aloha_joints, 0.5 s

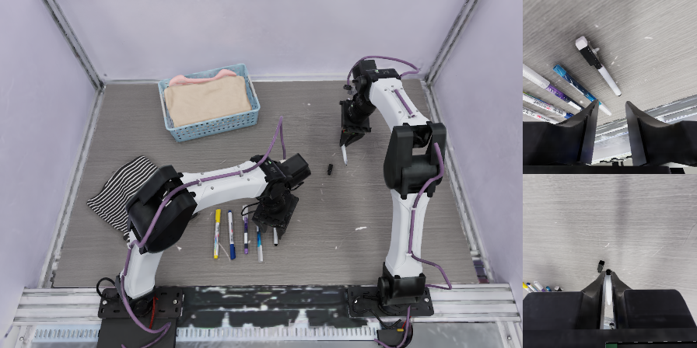R joints 4 130 112 -64 -10 7, 440 -236 76, 14 19 -97, -3 -98 -20, 8. L joints -56 117 85 -52 6 -32, 179 -24 44, -2 -14 -99, -40 -91 13, 40. Camera -159 -9 949, 49 1 -87, 0 -100 -2
[-0.979, 2.038, 1.475, -0.905, 0.105, -0.559, 0.46, 0.071, 2.264, 1.963, -1.122, -0.176, 0.131, 0.10]

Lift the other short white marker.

[-0.944, 1.951, 1.429, -0.814, 0.163, -0.298, 0.46, 0.187, 2.148, 1.904, -1.220, -0.346, 0.174, 0.00]
